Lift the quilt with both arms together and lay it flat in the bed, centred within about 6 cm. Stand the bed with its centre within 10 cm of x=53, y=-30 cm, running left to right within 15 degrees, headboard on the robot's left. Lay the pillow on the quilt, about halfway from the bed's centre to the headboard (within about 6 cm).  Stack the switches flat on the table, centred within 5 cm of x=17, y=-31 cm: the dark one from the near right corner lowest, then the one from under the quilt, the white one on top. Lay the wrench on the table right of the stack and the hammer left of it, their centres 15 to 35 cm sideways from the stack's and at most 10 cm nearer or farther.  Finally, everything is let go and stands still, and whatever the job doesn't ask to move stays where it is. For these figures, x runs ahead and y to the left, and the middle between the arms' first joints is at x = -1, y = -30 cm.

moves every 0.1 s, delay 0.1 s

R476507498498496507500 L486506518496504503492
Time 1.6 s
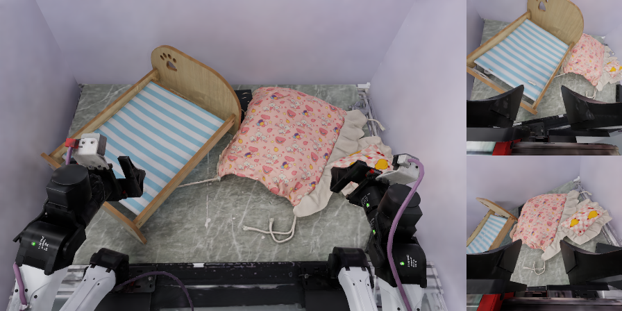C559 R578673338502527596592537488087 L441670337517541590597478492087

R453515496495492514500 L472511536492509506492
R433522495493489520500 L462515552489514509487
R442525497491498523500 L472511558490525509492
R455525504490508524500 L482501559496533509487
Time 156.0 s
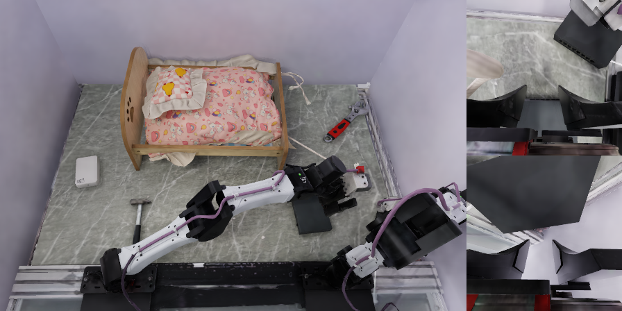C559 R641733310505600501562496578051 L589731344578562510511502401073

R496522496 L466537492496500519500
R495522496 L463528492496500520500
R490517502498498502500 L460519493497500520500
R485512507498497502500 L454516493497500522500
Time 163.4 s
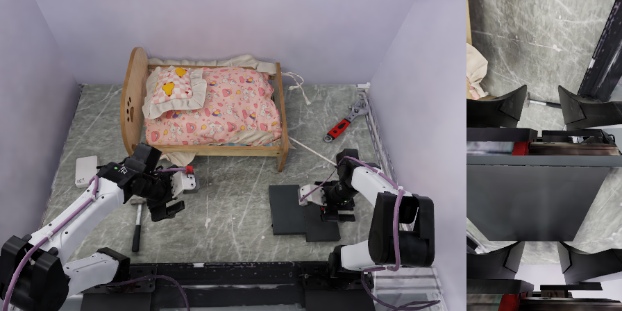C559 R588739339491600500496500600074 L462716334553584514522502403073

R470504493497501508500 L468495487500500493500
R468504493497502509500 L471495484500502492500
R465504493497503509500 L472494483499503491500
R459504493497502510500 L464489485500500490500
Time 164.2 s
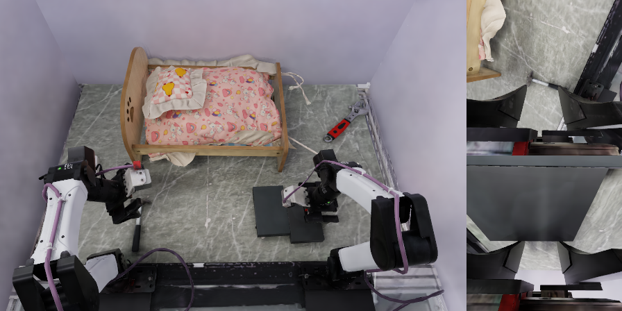C559 R575739338488599499494500600074 L438710332561575524535501406073

R463504495497502510500 L477485490503502490500
R458504496497503511500 L496489489503506492500
R452504497497503511500 L509492489503507495500
R456503498497503511500 L510494491502505495500
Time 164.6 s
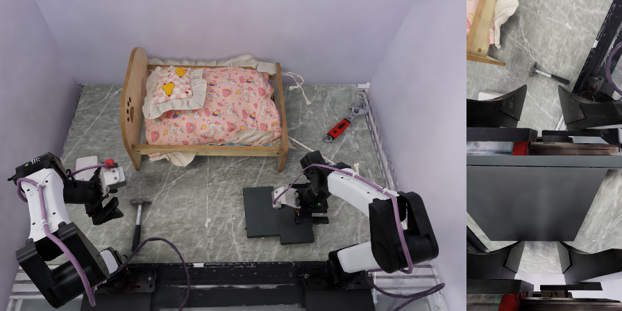C559 R567740337486599499493500600074 L429708331566571526538500407073

R449502499497502512500 L507495494501502496500
R447500501497503512500 L507496495501501497500
R454499503498503511500 L506496495500501497500
R447499503499503512500 L505497496
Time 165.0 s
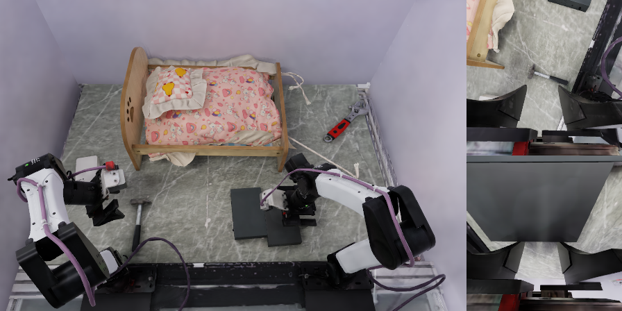C559 R557740335483598497492502600074 L430707331568569525535500406073

R446499503499504512500 L504498496
R452498504499503511500 L502499498
R445498505499502512500
R444498504499503512500
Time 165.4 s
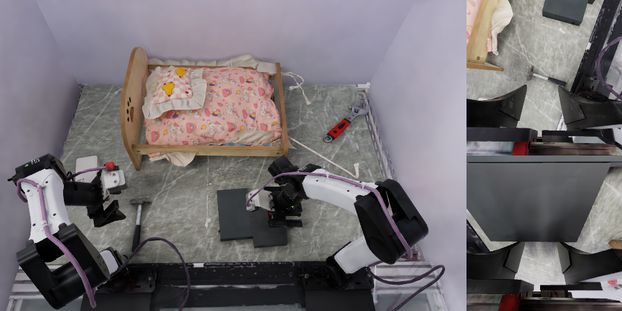C559 R547741334479598497492502600074 L431706330569568525534500406073

R450498505499503511500
R445498504500503512500
R443498504499504513500
R442497504499503512500
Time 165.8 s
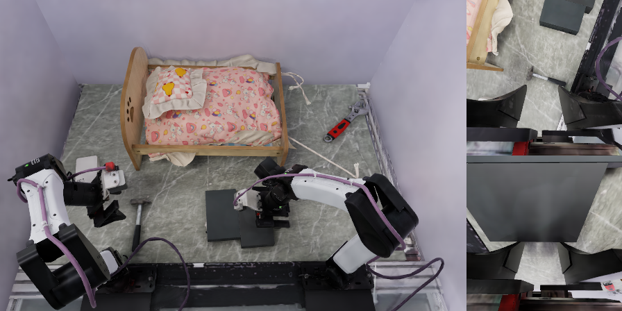C559 R537741334476597496493502600074 L431706330569568525534500406073

R440497505500502513500
R453497505500502512500
R465497505500502511500
R478483507499502509500
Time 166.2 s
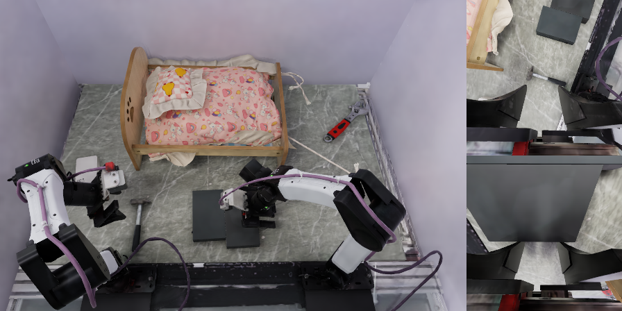C559 R527741334473596497494501600074 L431706330569568525534500406073

R484468509499502508500
R485468508499501508500
R485463510499500508500
R488463512499501506500
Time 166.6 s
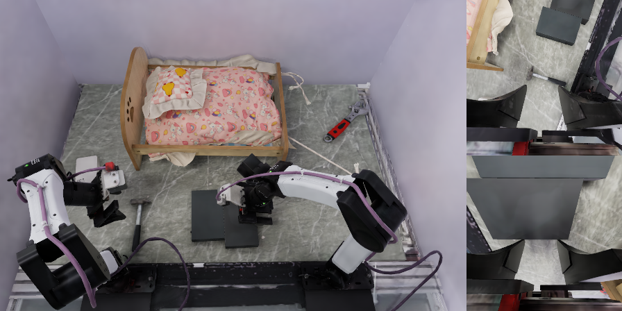C559 R524736335470595498494501600074 L431706330569568525534500406073

R480470520498501505485
R470478527499500505485
R468490526498499504489
R468500526496499503486
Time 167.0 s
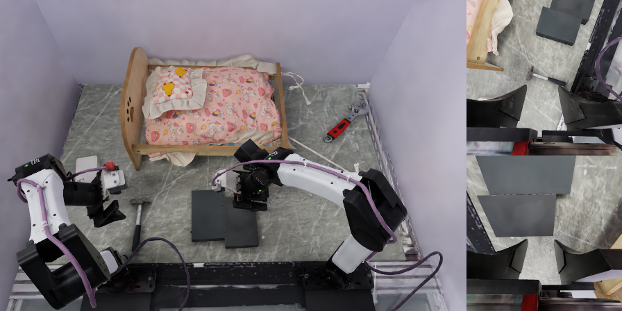C559 R518727342466594500496498600059 L431706330569568525534500406073

R469502526496499503487
R467498527497499504491
R474497521498500504500
R478498517497500504487
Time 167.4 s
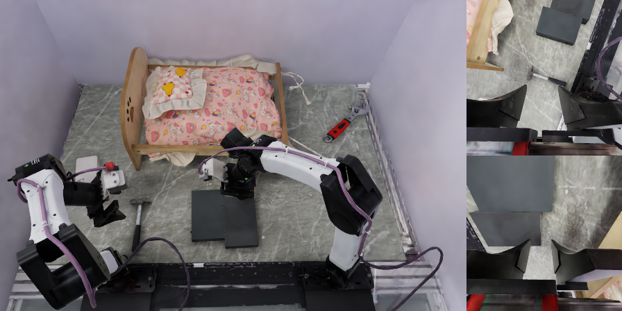C559 R510727350466594499495499600046 L431706330569568525534500406073

R482499514497500503487
R480499515497500503491
R482500514497500503500
R485500511497500503500
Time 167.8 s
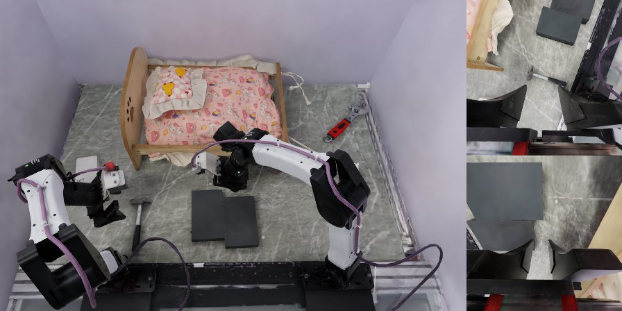C559 R505727355465594499495499600034 L431706330569568525534500406073

R487499509497500503500
R487499509497500503500
R487499509497500504500
R487500509498500504500
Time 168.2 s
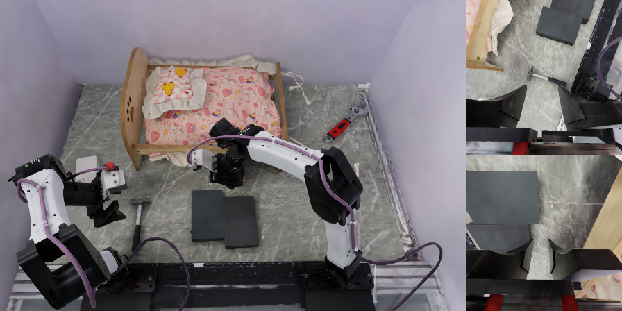C559 R502727357465594499495500600034 L431706330569568525534500406073

R489501508498500503500
R491500506498500503500
R492500505498500503500
R493500504498500503500
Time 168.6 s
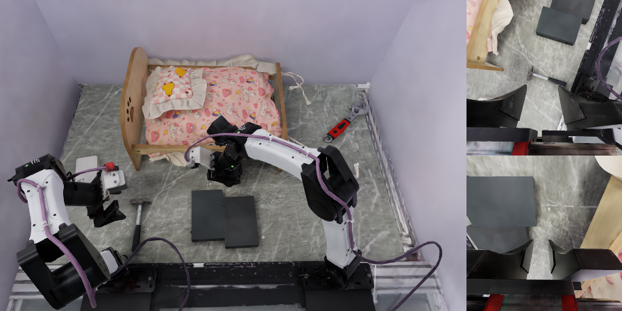C559 R501727358465594498495500600034 L431706330569568525534500406073

R493500504498500503500
R493500504498500503500
R494500503498500503500
R497501502
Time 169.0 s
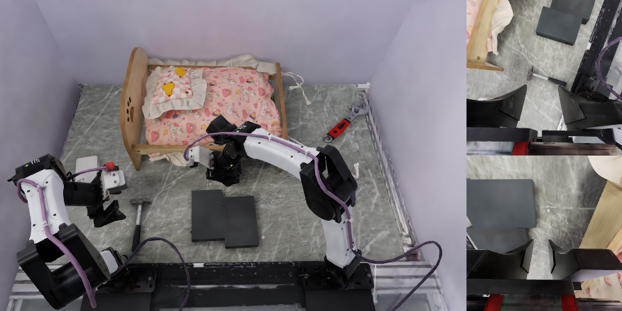C559 R500727359464593498495501600034 L431706330569568525534500406073

R498500501
hold
hold
hold
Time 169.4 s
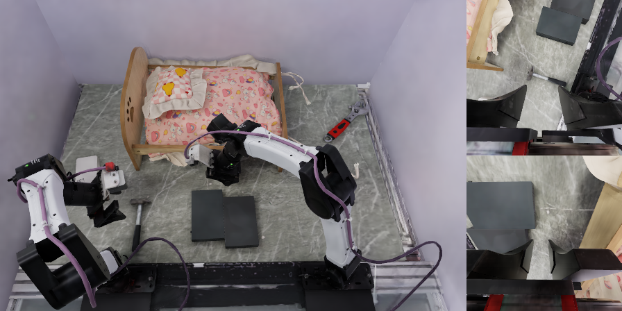C559 R499727359462593496495502600034 L431706330569568525534500406073

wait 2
R502517496
R505533492500498500500
R504542491
R501542493
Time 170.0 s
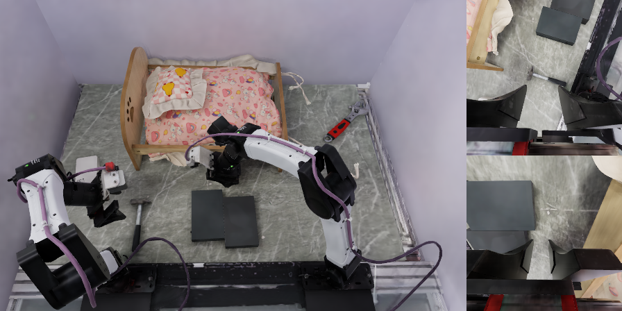C559 R500731358463593496495503600034 L431706330569568525534500406073

R488527499
R479516500502499502500
R474508497
R470502496
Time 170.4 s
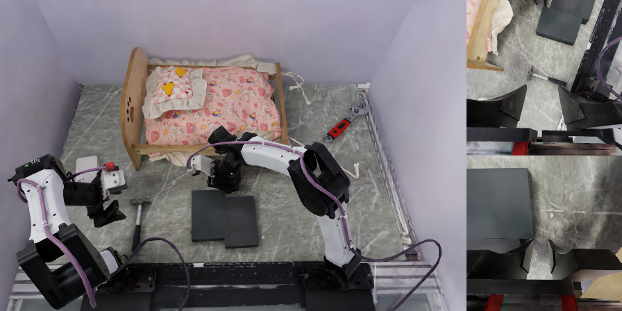C559 R500740358464593495495504600034 L431706330569568525534500406073

R467499496
R469500494
R477500487
R485501479
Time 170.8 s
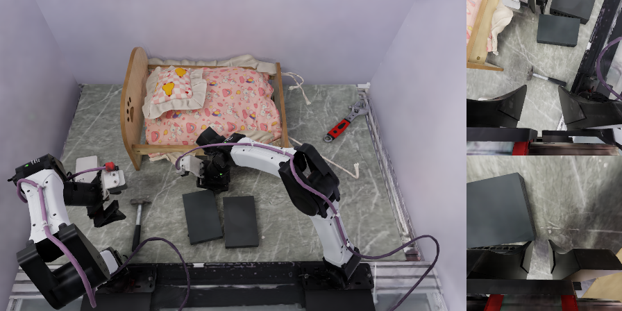C559 R491740358462592495493502600034 L431706330569568525534500406073

R493501468501502499512
R498501460501502499512
R500500500500500500509
R500500500
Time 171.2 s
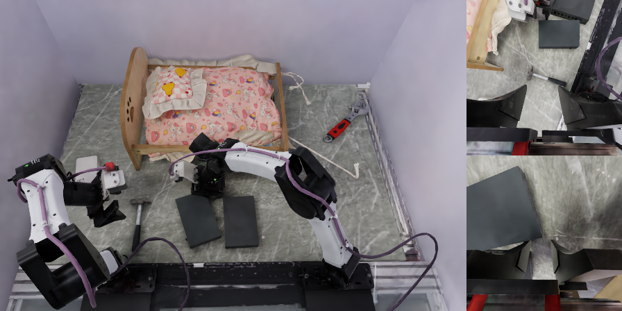C559 R488741353462592495493503600045 L431706330569568525534500406073

R500500506
R501501502
hold
hold
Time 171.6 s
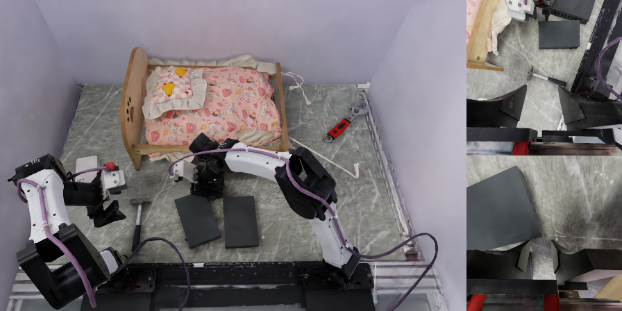C559 R487740354462592495493503600045 L431706330569568525534500406073

hold
R504498495500501498500
R507496492501503496500
R510496485501503496500
R512495478501503497500
R516495473501503497500
R517495468501503497500
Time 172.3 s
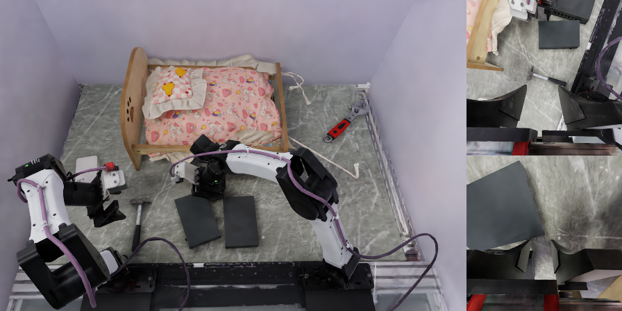C559 R489741351462592494493503600046 L431706330569568525534500406073

R514495469502503498506
R513495471502503499506
R512494472503503499506
R512494473503503499500
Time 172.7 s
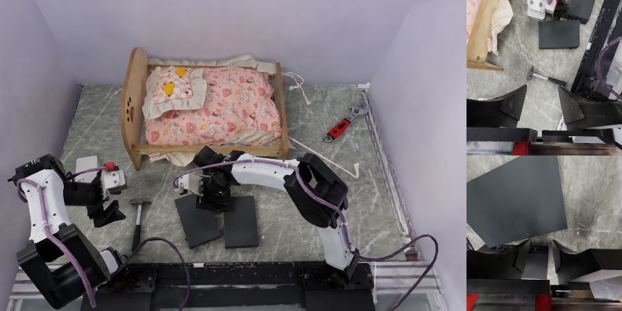C559 R493740342464593493493505600051 L431706330569568525534500406073

R505495479503503499500
R499496484503503499500
R492497490503503500500
R489497493503503500500
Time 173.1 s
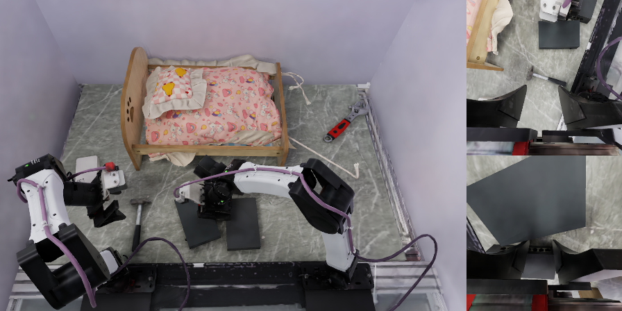C559 R494740336465593493493505600053 L431706330569568525534500406073

R484497491503502501500
R480497491503502501500
R476498492503502501500
R476500493502503500500
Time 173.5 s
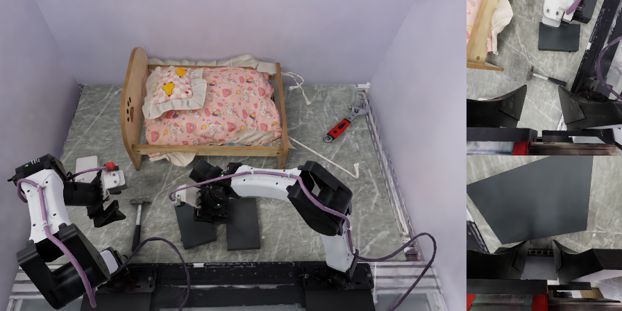C559 R491740334465593494493504600053 L431706330569568525534500406073

R477501495502503500505
R479500496503503500505
R480500498503503500505
R480499498503503500500
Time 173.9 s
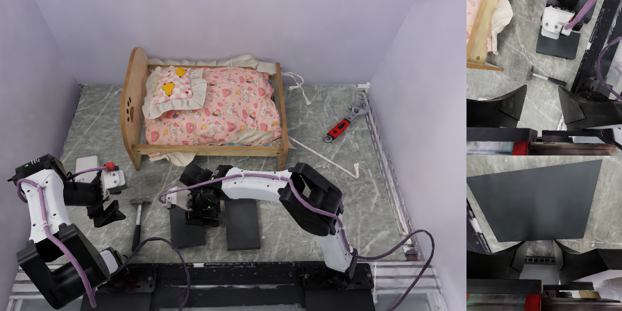C559 R485740332465593493494505600058 L431706330569568525534500406073

R484499500503503500500
R490499500503503500500
R497486501503502500500
R502473501503502500500
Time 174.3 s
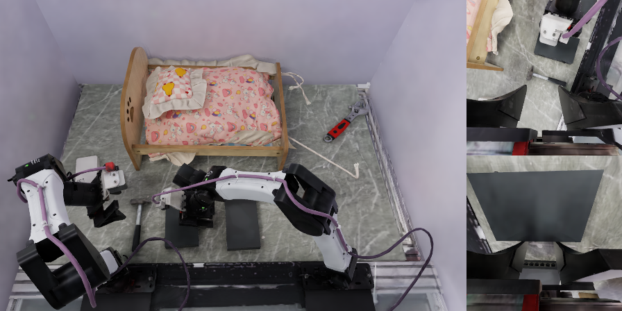C559 R481740332464593494494505600059 L431706330569568525534500406073

R505461501503502500500
R507451501504502500500
R505455501504502501500
R502463501505501502500
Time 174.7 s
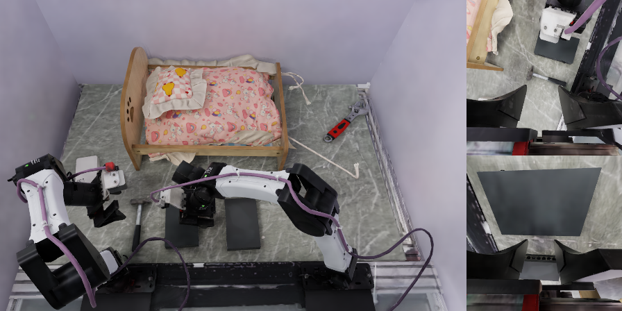C559 R482735331467594492494506600059 L431706330569568525534500406073

R502475501504501502500
R503485501504501501500
R502486501504501501500
R500485502504501502500
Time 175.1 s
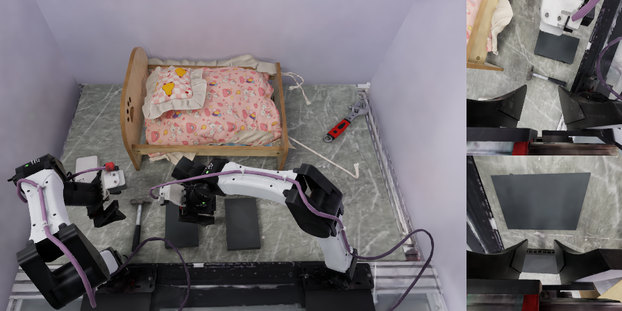C559 R483731331466594493494506600059 L431706330569568525534500406073

R500486502504501502500
R499489502503501502500
R500494501
hold
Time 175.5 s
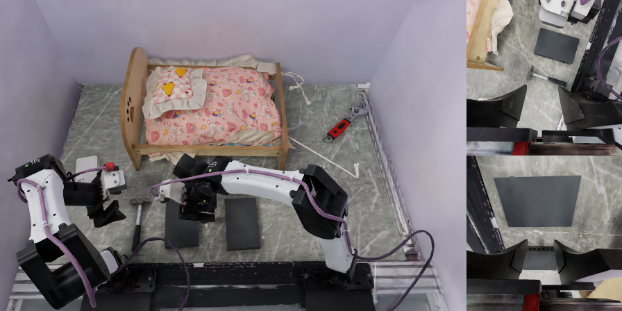C559 R483727332464593496495502600059 L431706330569568525534500406073

R501504500
R501504499
R500504499
R500504499
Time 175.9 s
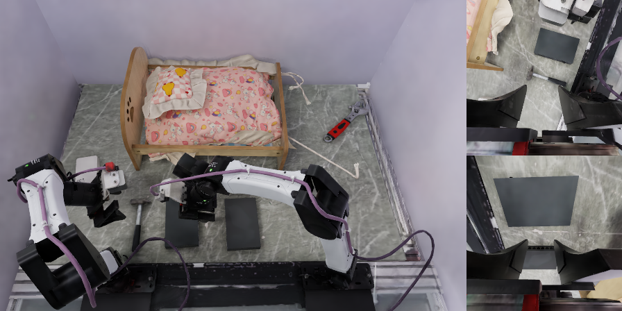C559 R483726332464593497495501600059 L431706330569568525534500406073

R500504499
R500504499
R500504499
R500504499
R500503499
R515504498
R530504498500500498500
R544503497
R532491501
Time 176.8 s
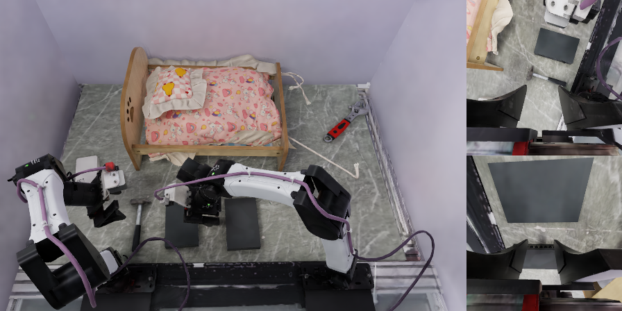C559 R489731329469595495496504600059 L431706330569568525534500406073

R529485507503499504506
R529486508503498504506
R540493504502498502500
R533495503502498501500
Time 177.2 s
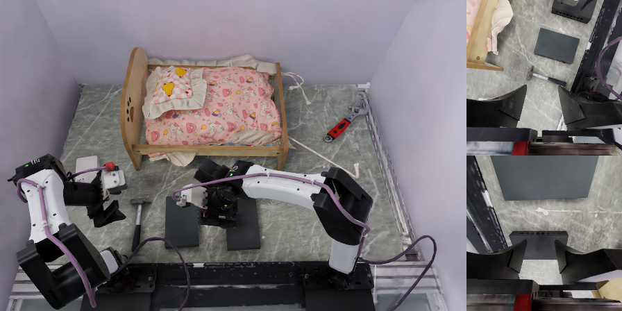C559 R500729329469595496497504600064 L431706330569568525534500406073

R532494503502497502500
R533494502502497502500
R542497500501497501500
R534495501501497501500
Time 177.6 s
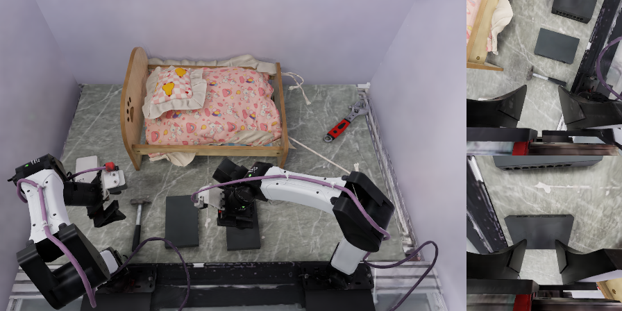C559 R512729329471596497497503600065 L431706330569568525534500406073

R533496501501496501505
R535500499500496500505
R541504496499496499500
R531514496498497500500
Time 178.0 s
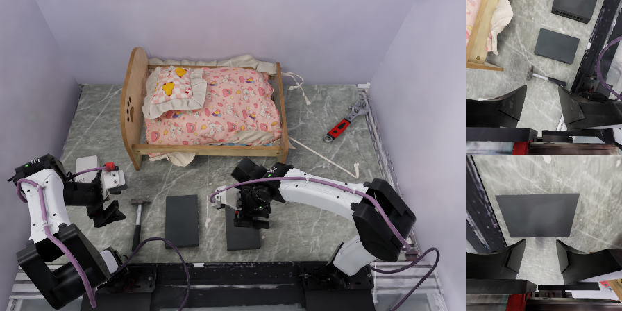C559 R523729329471596498497501600069 L431706330569568525534500406073

R517524497498496501500
R504532497498496502500
R494534500499497503500
R483524503500498504500
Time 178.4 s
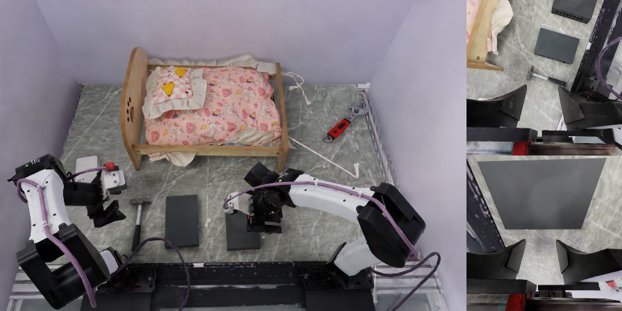C559 R531735328474596497496502600069 L431706330569568525534500406073

R475514505500498504500
R470504506500497505500
R467500507500497506500
R464497510500498507500
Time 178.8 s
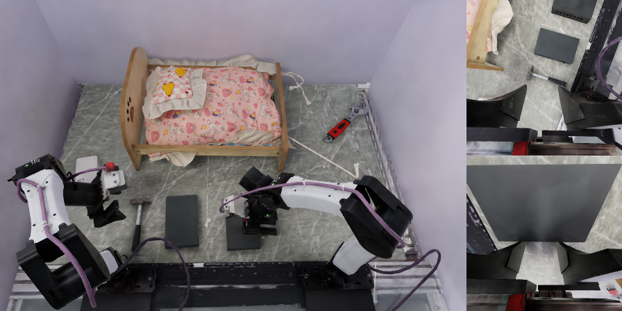C559 R527741328474596496495502600069 L431706330569568525534500406073

R463497511500498507500
R470497508499499507500
R477497505499499506500
R488483502499499505500
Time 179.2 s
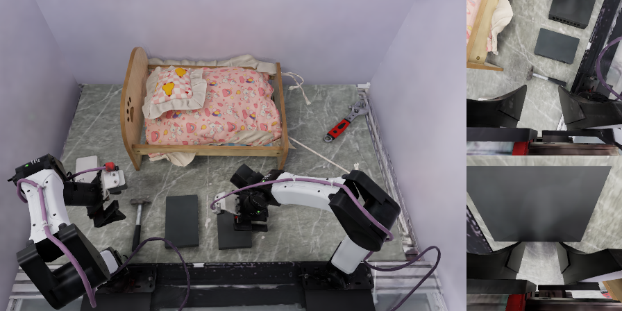C559 R521741331472596497494501600069 L431706330569568525534500406073

R493468502499499505500
R494465502499499504500
R494462500498502505500
R495464498496505505500
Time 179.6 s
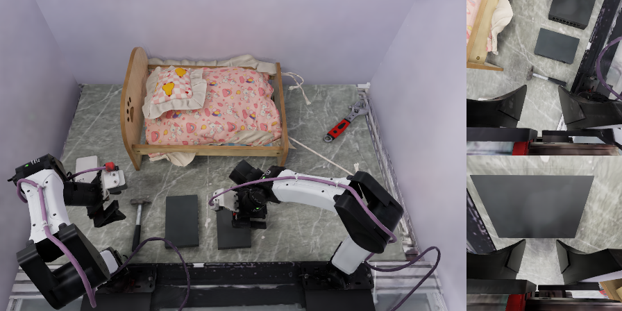C559 R519735332470595498494500600069 L431706330569568525534500406073

R490474497493512506500
R484481497491518508500
R479487498490522510500
R475489499490525511500
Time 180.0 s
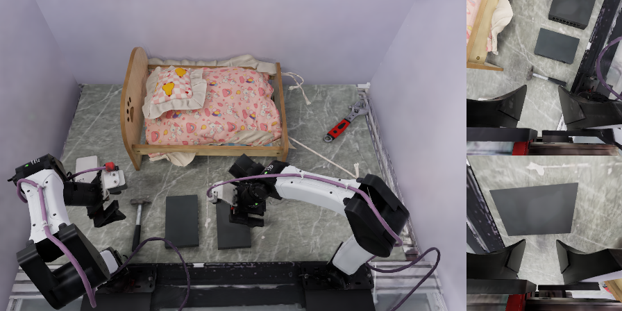C559 R517730331466594497504504600069 L431706330569568525534500406073

R470489502491526513495
R466489504492526514495
R465490504492526514495
R464491504491526514500
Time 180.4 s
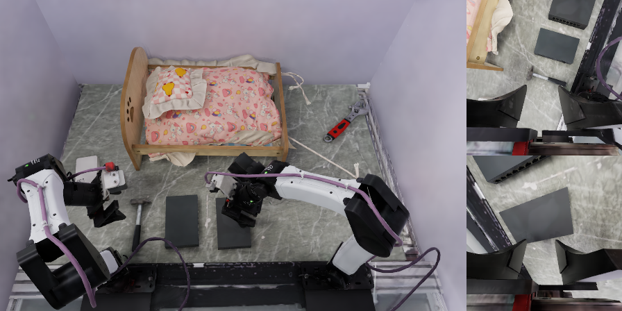C559 R512729331459591500527512595065 L431706330569568525534500406073

R465492504491526514500
R465494502490525513500
R467496501491523512500 L511510499501504496500
R469498500491522511500 L522521498502509493500
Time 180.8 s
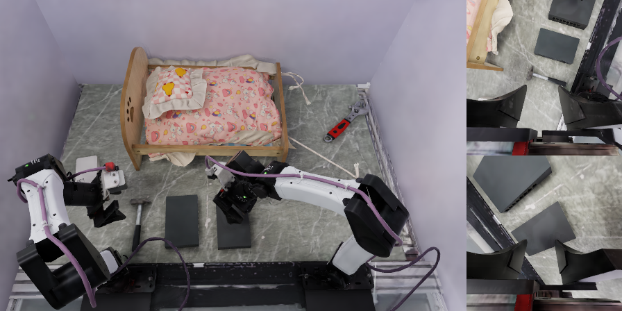C559 R505727332451587506549522584064 L431706330569568525534499406073

R475499501493518509500 L525523499502510492500
R476500501493518509500 L529524503506512490500
R478502502493519508500 L530523508509513489500
R481503503494517506500 L528520508509511489500
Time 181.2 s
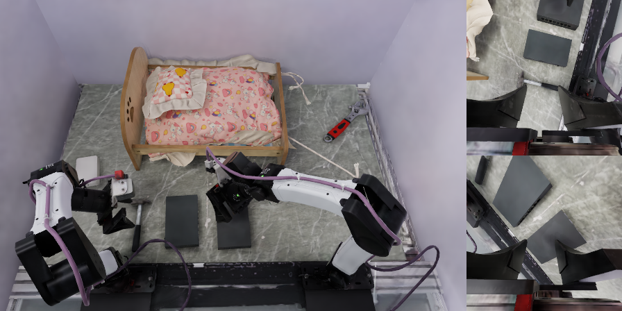C559 R498725332445583509561533572064 L438715326576564515526493404073

R480503504495518506494 L530521509510512488500
R479502505495519507494 L531522510511512488500
R481502505496518506500 L529519509511511488500
R479502505495520507500 L520511510510507491500
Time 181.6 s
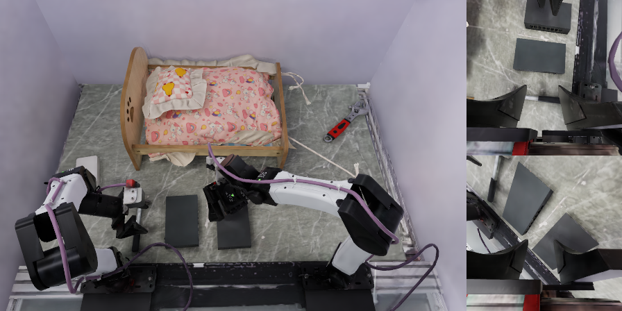C559 R493725331442580513569540559058 L446723325583555506513491401073

R478502506494522508500 L510501513510502494500
R475502506494524509500 L506496512509501496500
R474502506493526509500 L506495508507501496500
R480501507496520507500 L506495506506501497500
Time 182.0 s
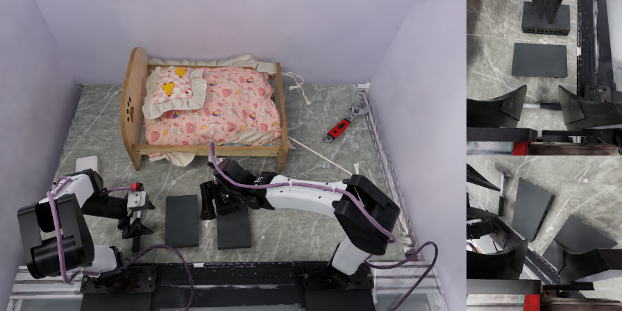C559 R488725331440578519577548543058 L448726326585552505509495401073

R481500508496519507500 L506495505505501497500
R483500509497518507500 L506496504504501497500
R482501509497518507500 L504497503503501498500
R486502507498513505500 L502498502
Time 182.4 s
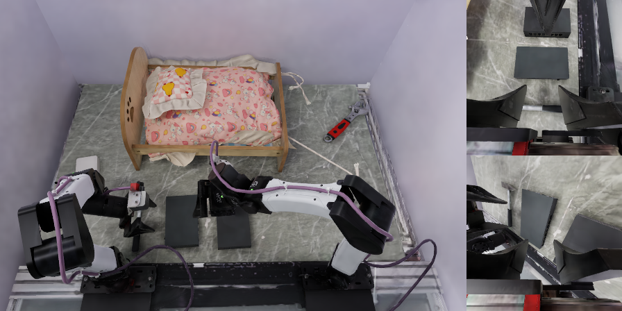C559 R483725331440576525580554526058 L450725327586550506508498400073

R487501507499512504494
R488501508499512504494
R486500508499513505500
R485499507499513505500
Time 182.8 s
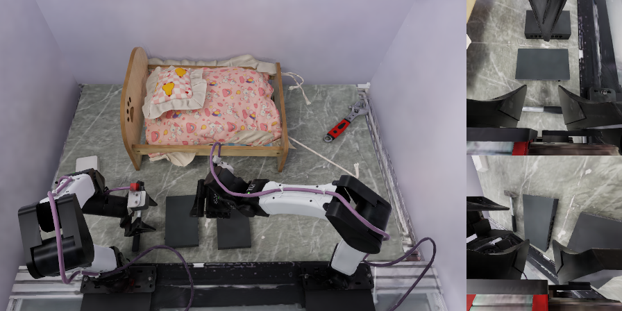C559 R481725331441575529581557515053 L450725328587549507508499400073

R486498508500512505500
R488497508501509504500
R490496509502506504500
R492497509503504503500
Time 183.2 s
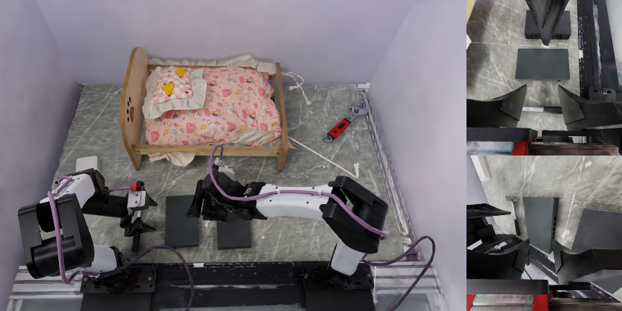C559 R479726331442575532580559506052 L450725328587549507508499400073

R492497509503502502500
R493498508503502502500
R493498508503501502500
R493497507503501502500
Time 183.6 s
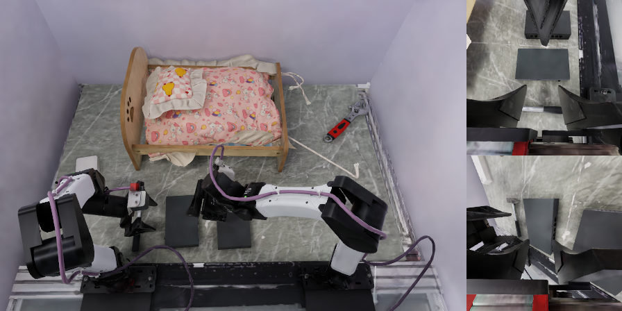C559 R479726331442575533580560505052 L450725328587549507508499400073

R494495506503501502500
R495494504
R496495503
R498497501
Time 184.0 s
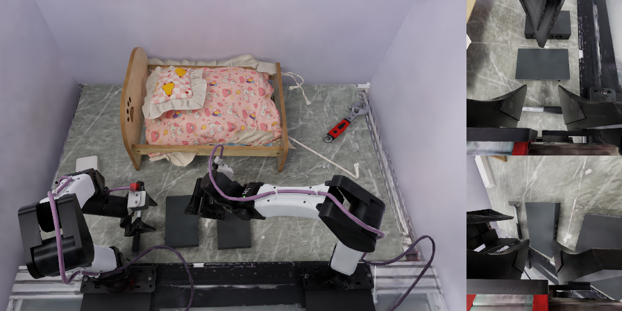C559 R478726333442573536579561505052 L450725328587549507508499400073

hold
hold
R501501498
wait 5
R508514500
R515527501499500499500
R518532501
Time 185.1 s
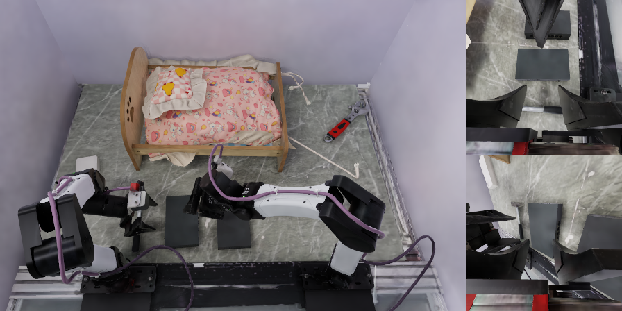C559 R477726333441572536579562506052 L450725328587549507508499400073

R515535498 L503515500500500498500
R508529501 L506529500500500496500
R503520503 L508533500500500495500
R503514502 L509533500501499494500
